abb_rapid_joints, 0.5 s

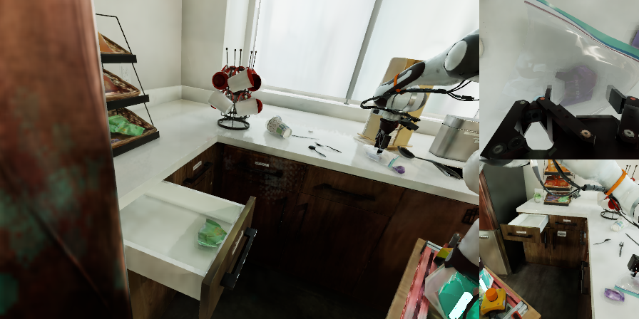R joints -57 37 0 -86 1 123 -84, 389 -591 32, -1 2 -100, -44 90 2, 78. Camera 152 653 389, 61 -67 -42, -69 -71 12
MoveAbsJ [-57.0,37.2,0.2,-86.0,1.1,123.3,-83.7], vmax, fine, tool0;
g_MoveTo 78.3;

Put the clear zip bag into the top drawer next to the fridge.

MoveAbsJ [-56.8,36.2,0.2,-88.0,1.0,125.0,-82.7], vmax, fine, tool0;
g_MoveTo 78.2;
